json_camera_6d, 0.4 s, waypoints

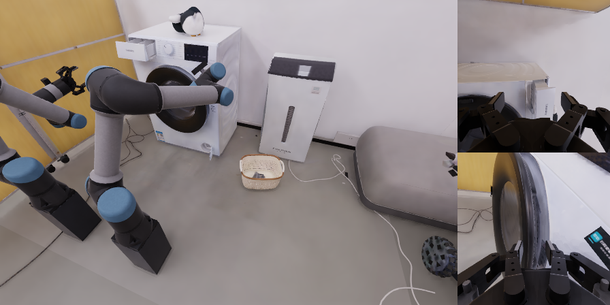R -180 -406 1176, -46 -8 88, 66 -69 28, 36. L -824 -431 1100, 41 -72 57, -6 -64 -77, 85. Camera 1142, 0 -73 -68
{"right": {"position": [-0.180, -0.406, 1.176], "rotation": [-0.590, -0.718, -0.370, 0.663, -0.692, 0.284], "gripper": 0.036}, "left": {"position": [-0.824, -0.431, 1.100], "rotation": [-0.910, -0.281, 0.304, -0.059, -0.639, -0.767], "gripper": 0.085}}

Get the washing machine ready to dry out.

{"right": {"position": [-0.183, -0.411, 1.191], "rotation": [-0.591, -0.716, -0.370, 0.662, -0.693, 0.284], "gripper": 0.036}, "left": {"position": [-0.824, -0.431, 1.100], "rotation": [-0.910, -0.281, 0.304, -0.059, -0.639, -0.767], "gripper": 0.085}}
